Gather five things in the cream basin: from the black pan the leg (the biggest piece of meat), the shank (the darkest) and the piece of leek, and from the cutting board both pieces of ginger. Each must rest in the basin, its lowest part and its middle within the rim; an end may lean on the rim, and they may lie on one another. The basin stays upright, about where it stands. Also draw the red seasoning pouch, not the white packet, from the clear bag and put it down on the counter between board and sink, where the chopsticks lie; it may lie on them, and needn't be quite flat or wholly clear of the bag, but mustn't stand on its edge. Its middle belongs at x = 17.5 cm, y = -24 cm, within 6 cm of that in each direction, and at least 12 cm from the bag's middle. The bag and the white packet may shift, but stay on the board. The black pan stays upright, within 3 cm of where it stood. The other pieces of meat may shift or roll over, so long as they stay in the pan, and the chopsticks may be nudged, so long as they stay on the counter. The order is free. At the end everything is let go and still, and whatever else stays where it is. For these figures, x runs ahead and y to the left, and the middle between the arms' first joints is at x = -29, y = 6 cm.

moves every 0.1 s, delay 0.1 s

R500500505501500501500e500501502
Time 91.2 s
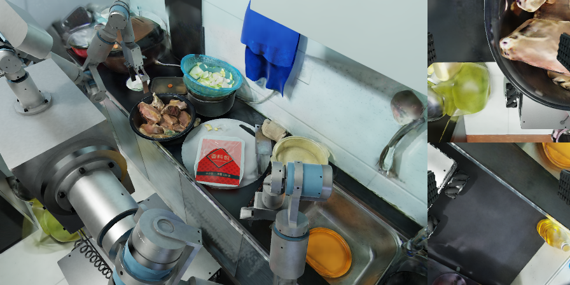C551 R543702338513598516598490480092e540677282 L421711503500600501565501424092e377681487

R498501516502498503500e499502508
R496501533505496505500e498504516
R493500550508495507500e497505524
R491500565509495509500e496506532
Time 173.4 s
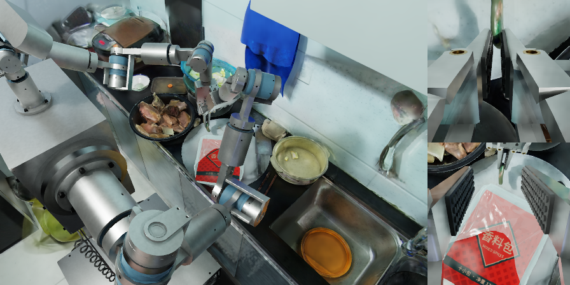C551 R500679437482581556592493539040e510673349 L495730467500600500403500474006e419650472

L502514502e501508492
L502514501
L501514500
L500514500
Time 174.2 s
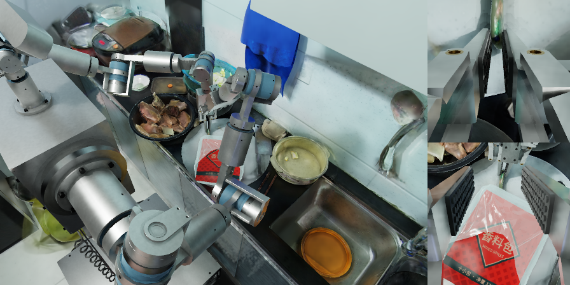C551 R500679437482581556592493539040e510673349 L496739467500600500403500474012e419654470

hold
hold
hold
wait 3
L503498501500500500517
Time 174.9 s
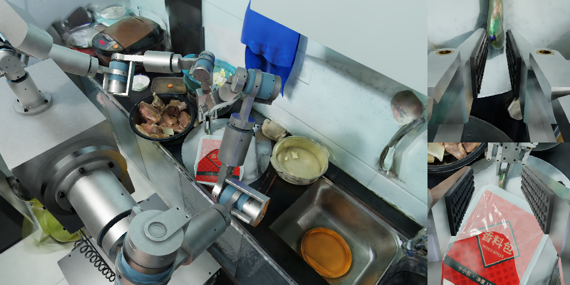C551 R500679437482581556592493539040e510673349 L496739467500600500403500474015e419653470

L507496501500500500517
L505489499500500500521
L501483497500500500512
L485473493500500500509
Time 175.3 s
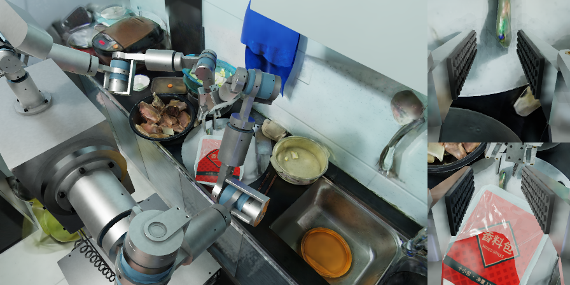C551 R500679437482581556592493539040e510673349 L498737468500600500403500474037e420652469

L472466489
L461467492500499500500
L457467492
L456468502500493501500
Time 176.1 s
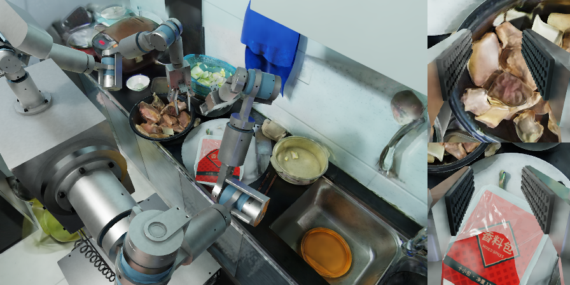C551 R500679437482581556592493539040e510673349 L469708468500600500411501454041e406659484

L464472523500482500500
L464472523500482500500
L464472523500482500500
L465472523500482500500
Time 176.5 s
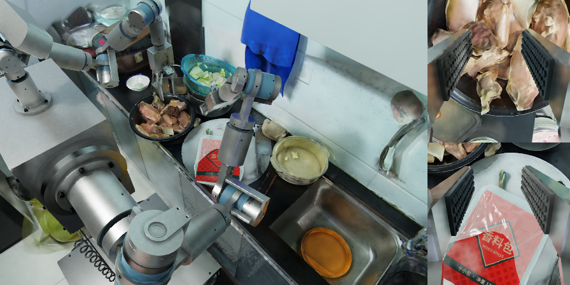C551 R500679437482581556592493539040e510673349 L453697478500600500428500431041e399659490

L465471522500482500500e480483524
L464471522500482500500e475478528
L463471524500482500500
L464471523500482500500
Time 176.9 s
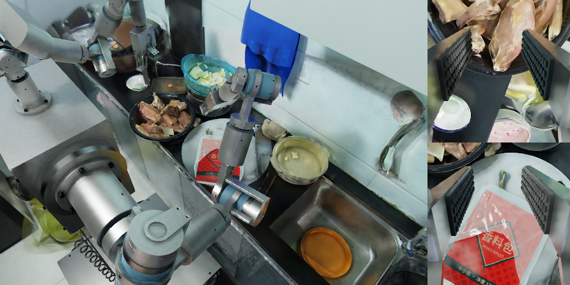C551 R500679437482581556592493539040e510673349 L438685488500600500450500413042e391653498

L465471522500483500500e474476522
L473478517500487500500e470474524
L480484513500491500500
L490492506500496500500
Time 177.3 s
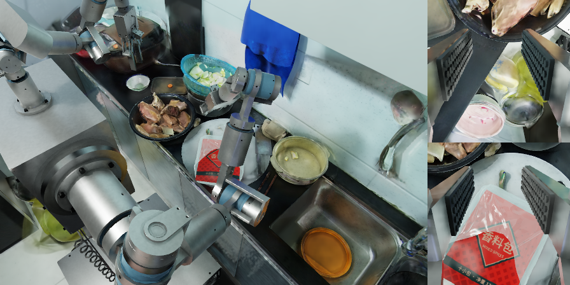C551 R500679437482581556592493539040e510673349 L425674496500600500471500404042e382646505

L497497502e494494504
Le496495503
hold
hold
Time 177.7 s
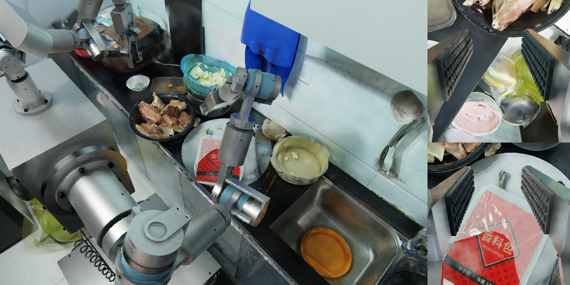C551 R500679437482581556592493539040e510673349 L423673497500600500473500404042e380644507

hold
R499502503e499500500
R496510511498501501500e498499502
R493520522496501502500e497498504
R490530530495501502500e496496506
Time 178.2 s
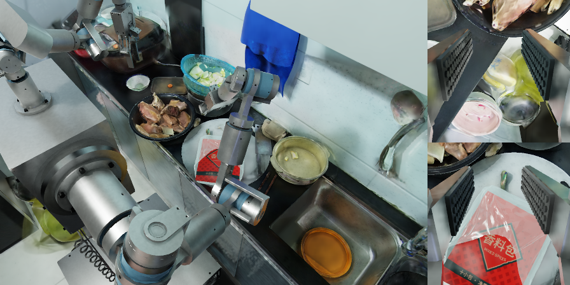C551 R499683440481582555592495539040e510673349 L423673497500600500473500404042e380644507

R491540534493502502500e495496507
R493548534492503501500e495495508
R497553531492505499500e495495507
R502556526493505498500e495496507
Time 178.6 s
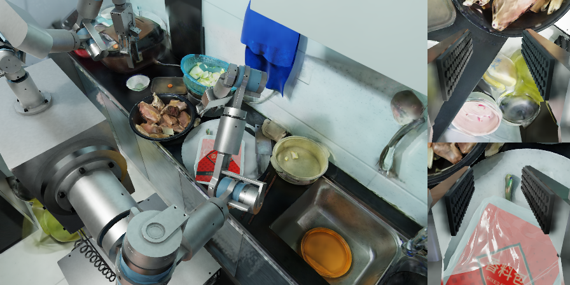C551 R496701454482587546594501535040e508671352 L423673497500600500473500404042e380644507

R507555520494505498500e495497506
R511548514494506497500e496496505
R511537509495505497500e497496505
R507521505498502498500e498497503
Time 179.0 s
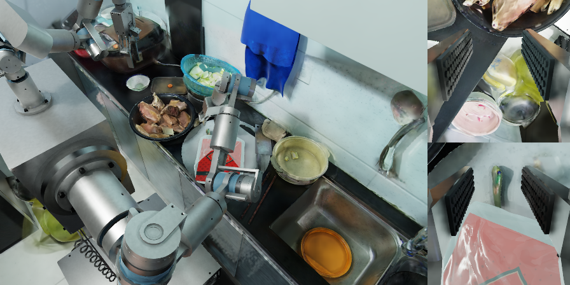C551 R499722462488591539596501527040e506670354 L423673497500600500473500404042e380644507

R503508502e500500501
hold
hold
hold
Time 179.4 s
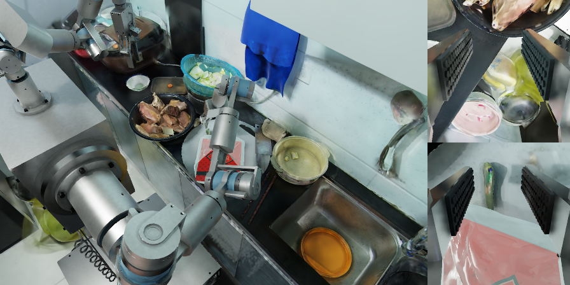C551 R500726463490592539597500526040e505669355 L423673497500600500473500404042e380644507

hold
R498505501499500500495
R496511502499500500495
R495512503499499499494
R496512502
R496513503
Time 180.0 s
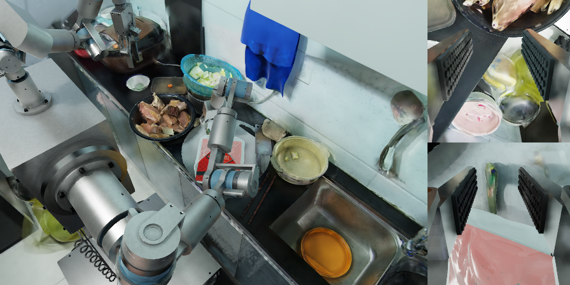C551 R499730464490592537596500526035e504669356 L423673497500600500473500404042e380644507

R496514503
R496514502
R496513502499499500500
R497510502e490500504
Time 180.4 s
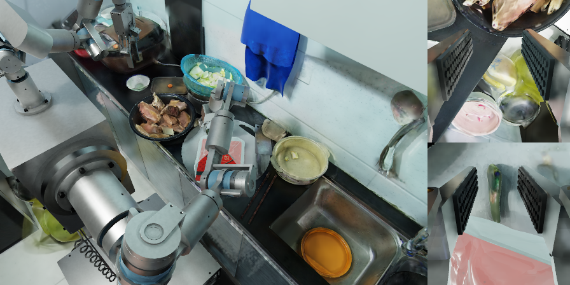C551 R498735465490592537596499527034e502670356 L423673497500600500473500404042e380644507

R498510503e491502502
R498512503
R499513502
R499507501500500500495
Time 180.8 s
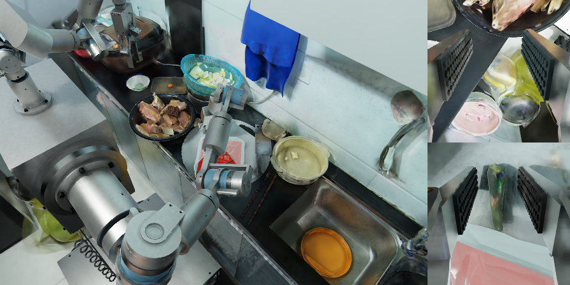C551 R497740466490593537596499527034e499670357 L423673497500600500473500404042e380644507

R500501500500500500495
R500500500500500500492
R500500500500500500492
R500500500500500500492
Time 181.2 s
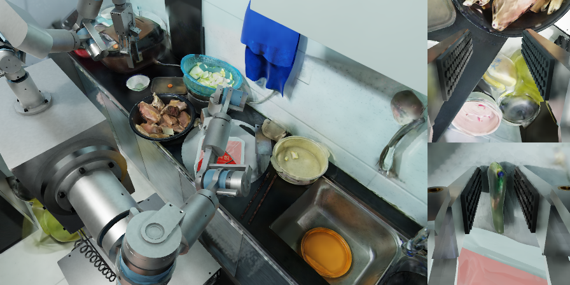C551 R497741466490593537596500527026e499671357 L423673497500600500473500404042e380644507

R500500500500500500492
R500500500500500500492
R500500500500500500492
R500500500500500500493
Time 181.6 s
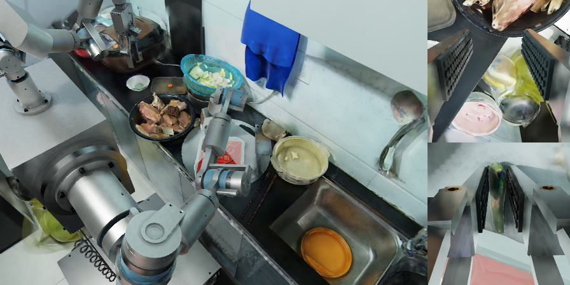C551 R497741466490593537596500527014e499671357 L423673497500600500473500404042e380644507

R500500500500500500494
R500500500500500500495
R500500500500500500495
R500500500500500500495
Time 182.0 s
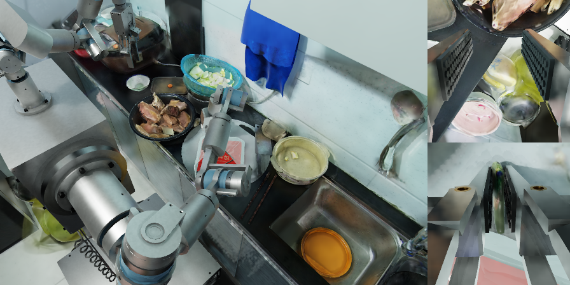C551 R497741466490593537596500527008e499670357 L423673497500600500473500404042e380644507

R500500500500500500495
R500489500500500500506
R500479500
R500465497
R501452495
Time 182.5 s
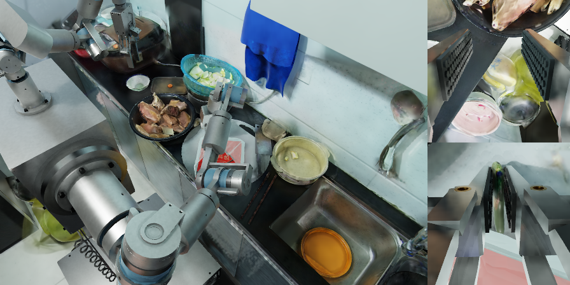C551 R496736465490593536596500528008e500669357 L423673497500600500473500404042e380644507

R503449492
R502449490
R502461492
R502472495
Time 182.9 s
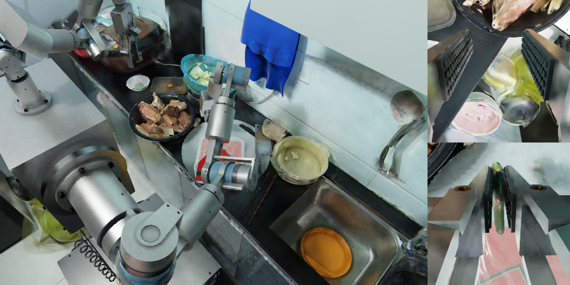C551 R497715462490593536596499528008e503664359 L423673497500600500473500404042e380644507

R501486497e497497503
R500496499e494501502
hold
hold
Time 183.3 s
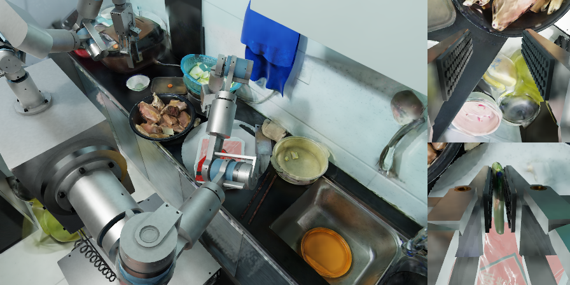C551 R498709461490593537596499527008e504662360 L423673497500600500473500404042e380644507

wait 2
R512501498500501500500e505502497
R544506492502503501500e519507487
R585511480503507502500e535513474
R618516463504510502500e545517461
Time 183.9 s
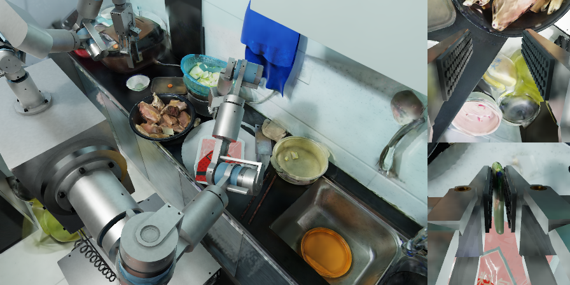C551 R510711459491592538597500525008e509664356 L423673497500600500473500404042e380644507

R636518446505512500500e549518450
R638518430504513498500e546517443
R625514423503512496500e538514444
R599509429503510495500e528510452
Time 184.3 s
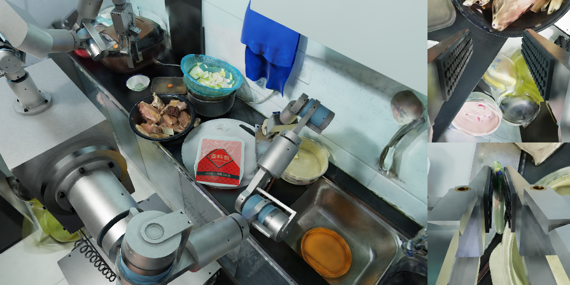C551 R565718435499589545599497509008e527670337 L423673497500600500473500404042e380644507

R560505452502507497500e516506469
R523502480500503499500e506501488
R505500497
hold
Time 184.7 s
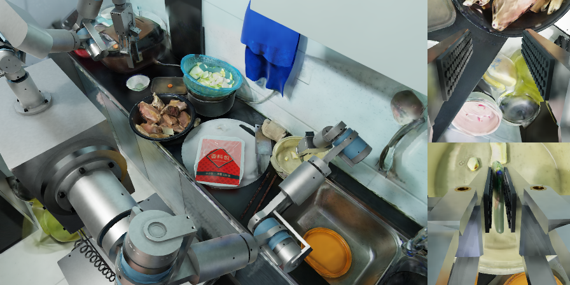C551 R586719418506588547600493501008e534673325 L423673497500600500473500404042e380644507

hold
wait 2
R500505502
R500511503
R500514503
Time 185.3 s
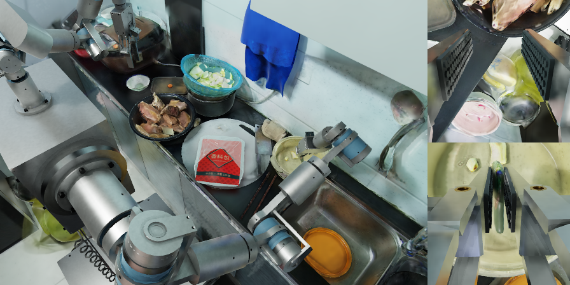C551 R586720419506588547600493501008e533673325 L423673497500600500473500404042e380644507

R500511503
R500510503
R500513502
R500514502
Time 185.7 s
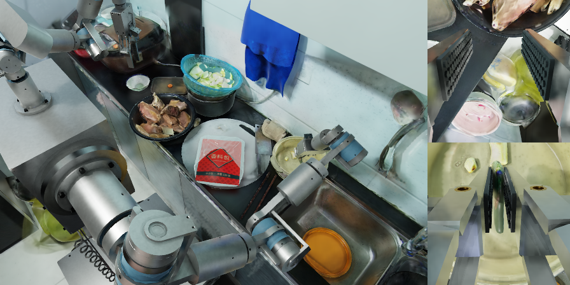C551 R587725420506588547600493501008e532674326 L423673497500600500473500404042e380644507

R500514503e492505504
R500514503e492505505
R499515503
R500512502
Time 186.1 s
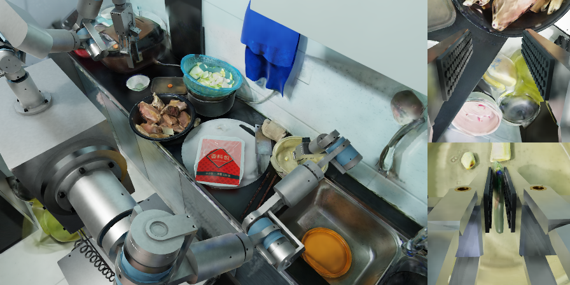C551 R587731421506588547600493502008e530676327 L423673497500600500473500404042e380644507

R500511502
R500513501
R500514501
R500511501
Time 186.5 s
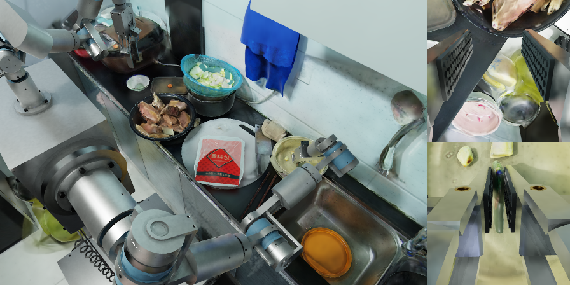C551 R587736422506588547600493501008e529677327 L423673497500600500473500404042e380644507

R500505500500500500514
R500501500500500500513
R500500500500500500509
hold
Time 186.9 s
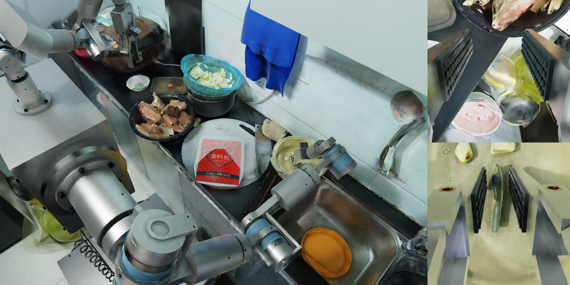C551 R587738422506588547600493501019e529677327 L423673497500600500473500404042e380644507

hold
hold
R500489498
R499479497
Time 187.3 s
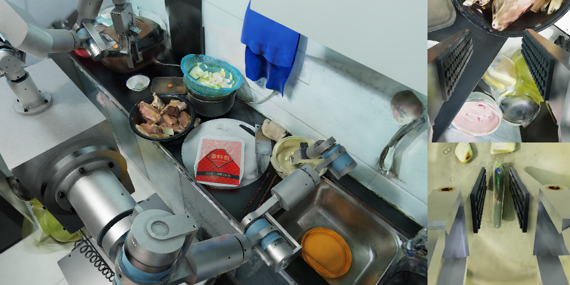C551 R586738422506588547600493502020e529677327 L423673497500600500473500404042e380644507

R496464496500500500511
R495452494500500500511
R488450497501500500540
R481452501500500500538e497493513
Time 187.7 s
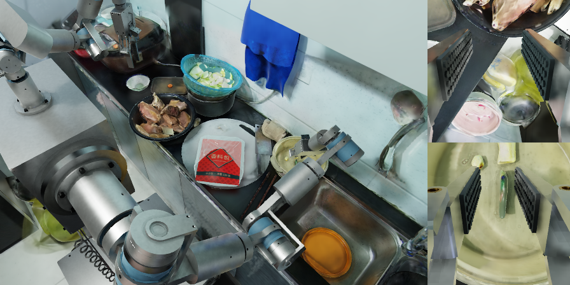C551 R584723420505588546600493502035e530675327 L423673497500600500473500404042e380644507

R482464502500500500540e495494514
R486474503501500500526
R493488501500500500515
R498497501500500500505
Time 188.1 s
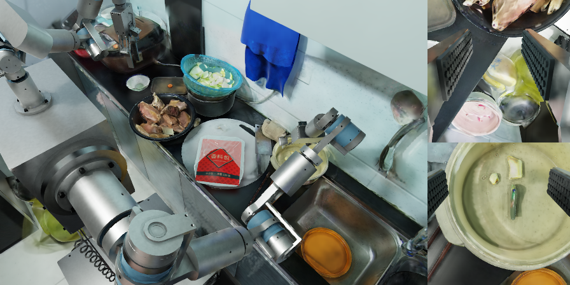C551 R578709421505588547600493502082e530673331 L423673497500600500473500404042e380644507

hold
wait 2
R486504513501497500500e495503504
R447516546503489500500e480511512
R391528582508479501500e462520521
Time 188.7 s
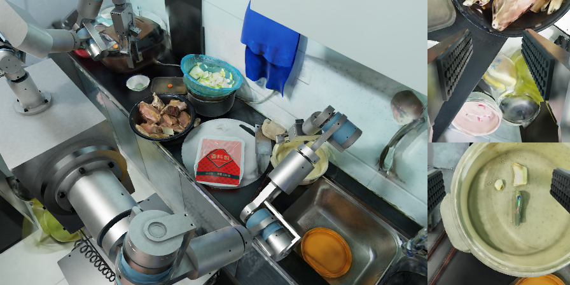C551 R572709426504587549600492506084e527674333 L423673497500600500473500404042e380644507

R336531600512472504500e445527525
R390517559507483503500e464516516
R371509551509482506500e459514514
R405505537508487505500e470511509
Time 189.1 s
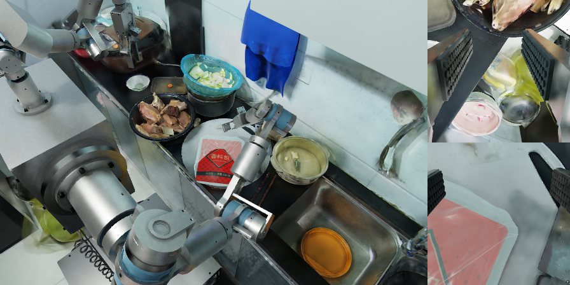C551 R520719458484580558594494535084e510681341 L423673497500600500473500404042e380644507

R364499536509483508500e458512511
R322488537513479511500e445512512
R377490518508486508500e462508507
R412488507506491507500e473505503
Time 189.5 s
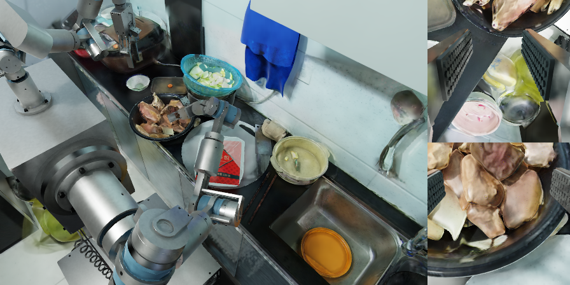C551 R461717473459568561582498557084e493686346 L423673497500600500473500404042e380644507

R422486505506492506500e476503503
R455492500503495504500e486502502
R492499500
hold
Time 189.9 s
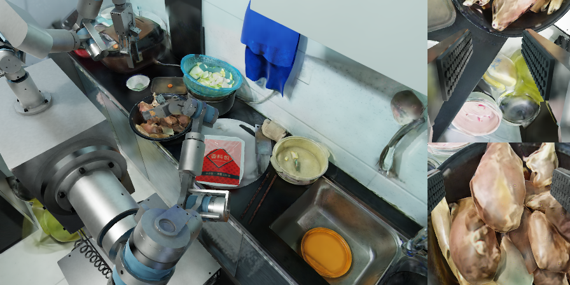C551 R438713474450561562577499564084e485687346 L423673497500600500473500404042e380644507

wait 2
R498504503
R495509506499500499500
R494511507
R495508505e509497502
